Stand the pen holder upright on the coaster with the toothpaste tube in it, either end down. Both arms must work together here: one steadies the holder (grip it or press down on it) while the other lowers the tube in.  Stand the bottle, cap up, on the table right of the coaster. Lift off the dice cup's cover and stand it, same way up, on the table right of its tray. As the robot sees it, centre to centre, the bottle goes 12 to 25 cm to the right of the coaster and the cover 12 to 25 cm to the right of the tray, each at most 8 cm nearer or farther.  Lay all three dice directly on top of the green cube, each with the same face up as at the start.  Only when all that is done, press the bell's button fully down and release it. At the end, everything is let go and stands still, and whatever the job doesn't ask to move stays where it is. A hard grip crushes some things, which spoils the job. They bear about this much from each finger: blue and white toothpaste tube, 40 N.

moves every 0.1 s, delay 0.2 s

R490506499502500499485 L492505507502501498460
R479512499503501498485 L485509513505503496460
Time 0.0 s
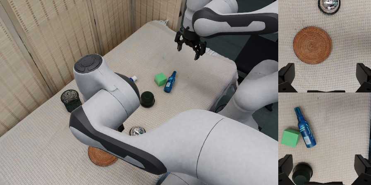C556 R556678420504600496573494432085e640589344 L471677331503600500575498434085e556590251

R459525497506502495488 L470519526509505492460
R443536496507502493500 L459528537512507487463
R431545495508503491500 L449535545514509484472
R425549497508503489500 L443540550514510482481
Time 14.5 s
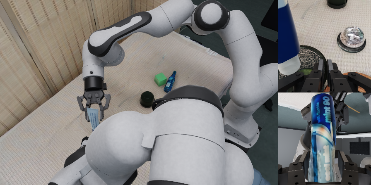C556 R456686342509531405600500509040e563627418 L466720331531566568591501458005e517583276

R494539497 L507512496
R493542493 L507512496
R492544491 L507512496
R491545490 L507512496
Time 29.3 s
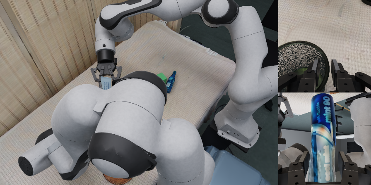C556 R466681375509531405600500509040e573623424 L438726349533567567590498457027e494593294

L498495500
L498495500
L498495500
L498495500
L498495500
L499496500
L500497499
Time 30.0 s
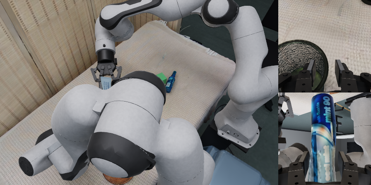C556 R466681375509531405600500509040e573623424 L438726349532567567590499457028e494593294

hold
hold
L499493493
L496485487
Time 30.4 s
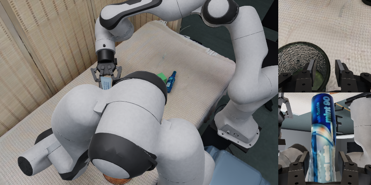C556 R466681375509531405600500509040e573623424 L437725349532567567590500457028e495593293

L493473480
L491464474
L505470466492492502540
L520480460484484505540
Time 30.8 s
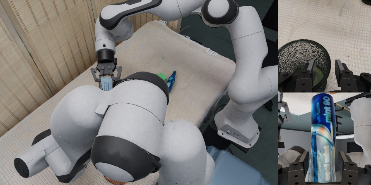C556 R466681375509531405600500509040e573623424 L435720345531568567591500458028e498591290

L541497458475476507539
L559507460470472508530
L569512462466470506522
L572513462465469505513
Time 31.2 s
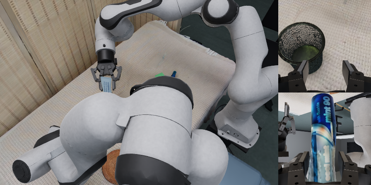C556 R466681375509531405600500509040e573623424 L438718332515582555597498477057e511585282

L568514460462469500505
L564515457459468496500
L562517452456466493500e555502514
L562520446453464491500e543503524
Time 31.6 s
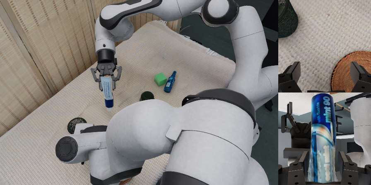C556 R466681375509531405600500509040e573623424 L457723324505596527600494504070e529582275

L567523443453462488500e531503528
L571524440453460487500e517503529
L570526440456460487500e499502527
L566526444461462488500
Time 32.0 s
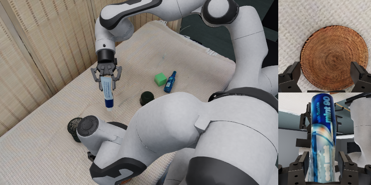C556 R466681375509531405600500509040e573623424 L473728313512599493593491536070e537582279

L548530459473472490500
L531535475483482492500
L517532489491490494500
L509528498496495495500
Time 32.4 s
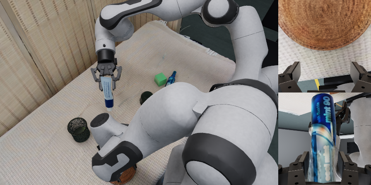C556 R466681375509531405600500509040e573623424 L489735298527591467576501565070e534583284

L504518505499497496500
L501509506
L499504506
L498503505
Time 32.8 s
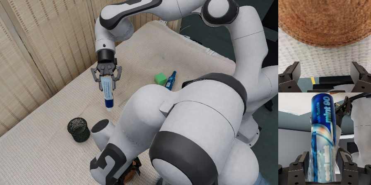C556 R466681375509531405600500509040e573623424 L492741296532588465573501569070e524583286

L499502504
L500503504
L500503504
L500503504
L500503503
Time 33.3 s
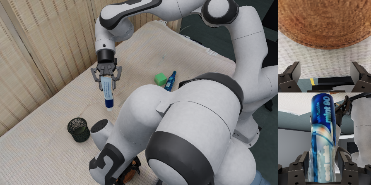C556 R466681375509531405600500509040e573623424 L492741296532588465573501569070e523583286

L500502503
L500502502
hold
hold
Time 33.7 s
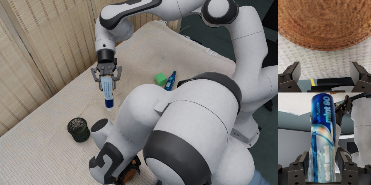C556 R466681375509531405600500509040e573623424 L492741297533588465573500569070e522583287

hold
hold
hold
hold
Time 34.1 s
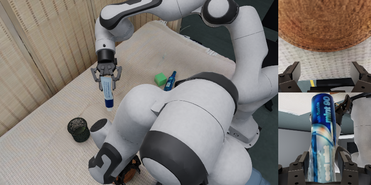C556 R466681375509531405600500509040e573623424 L492741298533588466573500569070e520584287

L500506498
L501512498
L502517498
L504519498
L503516500
L501512503
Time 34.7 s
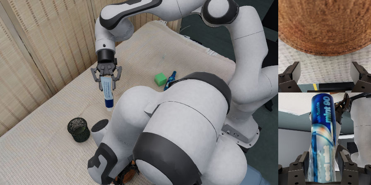C556 R466681375509531405600500509040e573623424 L491744297531588465574502568070e516584287

L496508506
L492504508
L486503512502499501500
L481502518503499503500
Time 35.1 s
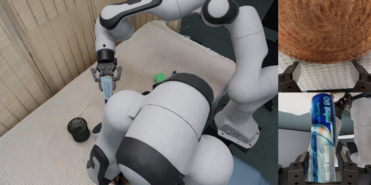C556 R466681375509531405600500509040e573623424 L492747298532588465574501568070e510585287

L474502525505499504500
L467502532506499505500
L460502539508499507500
L500500500500500500500
L500500500
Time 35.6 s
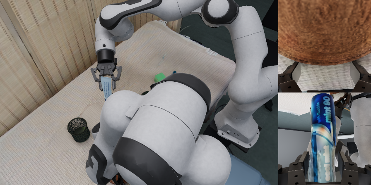C556 R466681375509531405600500509040e573623424 L491747298532588465574500567070e509586287

L509500493
L508500493
L508500493
L508499493
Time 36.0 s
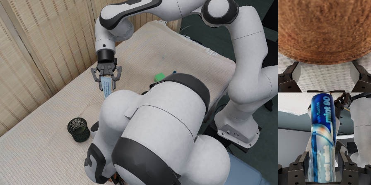C556 R466681375509531405600500509040e573623424 L489747300531589466574501567070e509586287

L508498493
L506498496499500499500
L503498498
L500498501501500500500
L500498502
L497498504
L495498506
L493498508502500501500
L493498509
L491498511
L489498513503499502500
L487498515503499502500
L487498516503499502500
L484498518504499503500
L482498520504499503500
L480498522505499503500
L481499522505499503500
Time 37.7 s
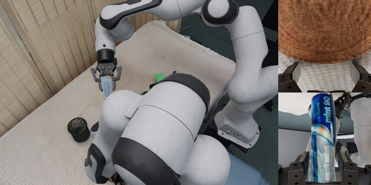C556 R466681375509531405600500509040e573623424 L489747300531589466574501567070e509586287

L485499520504499502500
L489500517503499502500
L490500517503499502500
L491500515503499501500
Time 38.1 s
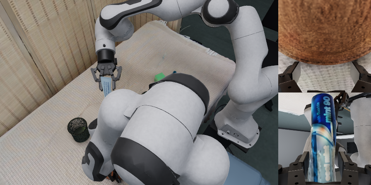C556 R466681375509531405600500509040e573623424 L485747303528590468574501567070e509586287

L491501516503499501500
L490501517504499502500
L489501517504499502500
L491500515503499502500
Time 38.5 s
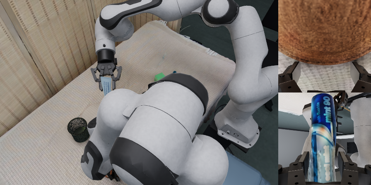C556 R466681375509531405600500509040e573623424 L484747305527591469574501567070e508586287

L490500516503499502500
L490500517503499502500
L489501518503499502500
L490501516503499501500
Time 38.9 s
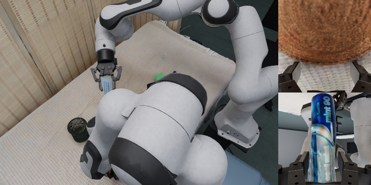C556 R466681375509531405600500509040e573623424 L482747307526592470574501568070e507586287

L490501517503500501500
L490501517503500501500
L489501517503500502500
L490500516503500502500
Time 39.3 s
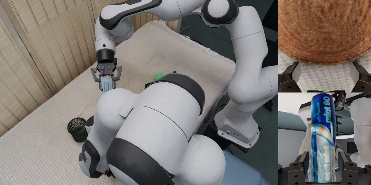C556 R466681375509531405600500509040e573623424 L480747308526592471573501568070e506587287

L490500516503500502500
L490500516503500502500
L489500517503500502500
L491501516503500502500
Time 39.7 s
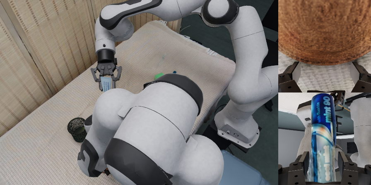C556 R466681375509531405600500509040e573623424 L479747310525593472573500568070e506587287

L491501516503500502500
L490501516503500502500
L489500517503500502500
L490500516502500502500
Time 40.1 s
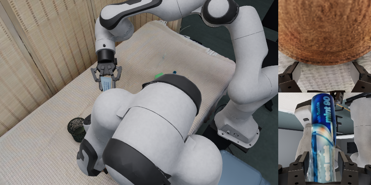C556 R466681375509531405600500509040e573623424 L477747312524594474573500568070e505587287

L492500514
L494500512
L495500510
L495500509
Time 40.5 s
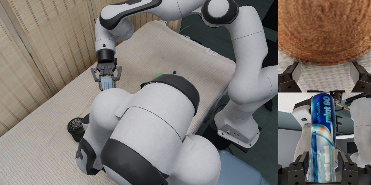C556 R466681375509531405600500509040e573623424 L476747314524594475573500569070e504587287

L496500507
L497500505
L498500502
hold
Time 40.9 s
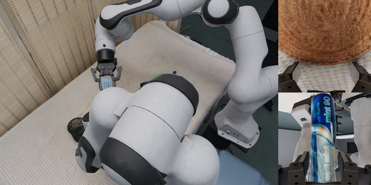C556 R466681375509531405600500509040e573623424 L475747316523594476573500568070e504588288

L499501498
L499501498
L500500498
hold
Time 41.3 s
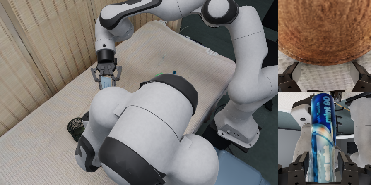C556 R466681375509531405600500509040e573623424 L475747316523594476573500568070e503588288

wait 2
L498499500
L497499501
L495499503
L494499503
L495499503
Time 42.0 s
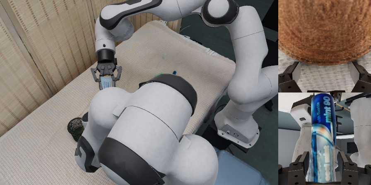C556 R466681375509531405600500509040e573623424 L475747316522594476573500569070e503588288

L497500501
L503494497
L508488494
L506471495500501500500
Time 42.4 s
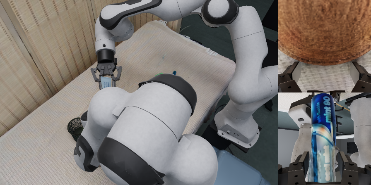C556 R466681375509531405600500509040e573623424 L473747317522595477573500568070e504588288

L504455496501503501500
L491446502508513507466
L479444507514523514466
L473448510520530518470
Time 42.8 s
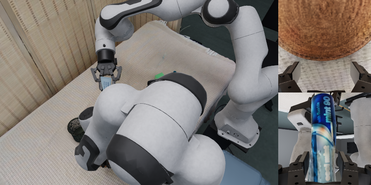C556 R466681375509531405600500509040e573623424 L473742319523595479573497568068e510586288

L470455511524533519478
L469462511528534517487
L468468511529534515500
L468473513531535512500
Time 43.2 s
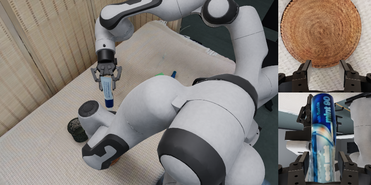C556 R466681375509531405600500509040e573623424 L464728326505600496589497546037e529583285

L467477516532536510500
L466479521534537506500
L462479526537539504500e460502495
L458480532539540500500e443505507
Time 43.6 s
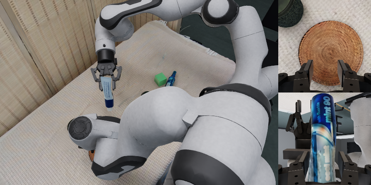C556 R466681375509531405600500509040e573623424 L454720329499596527599498513035e530582279

L453481536541541497500e427510519
L453485534537536496500e423514526
L454490530531530497500
L466498524521521497500
